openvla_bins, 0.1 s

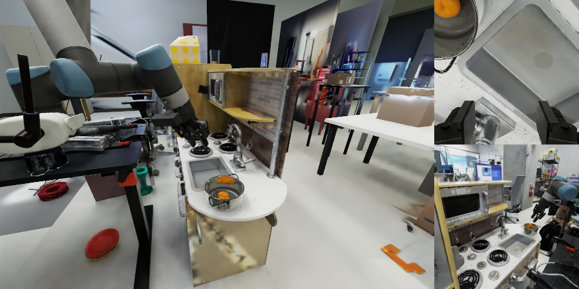R -65 -6 580, 33 73 60, -85 -5 53, 44. Camera 405, 0 -92 -39

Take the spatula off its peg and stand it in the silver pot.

135 121 146 129 136 126 133
